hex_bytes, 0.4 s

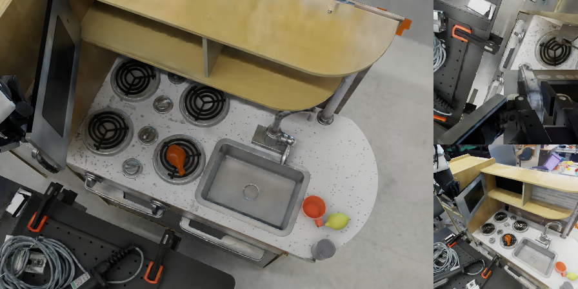R -335 722 285, 5 100 0, 1 0 100, 23. Camera 1081, 0 94 34, 100 0 0

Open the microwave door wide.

8047FC800800800800FF5
